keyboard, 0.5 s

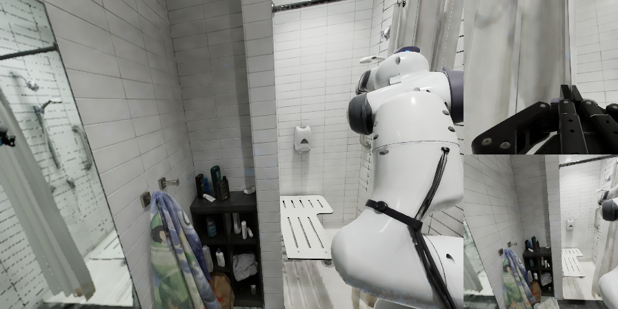R 781 98 955, 43 61 66, -83 0 55, 1. Camera 757, -3 26 96, 99 11 0

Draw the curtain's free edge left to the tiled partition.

> a57 w4 q1 x1
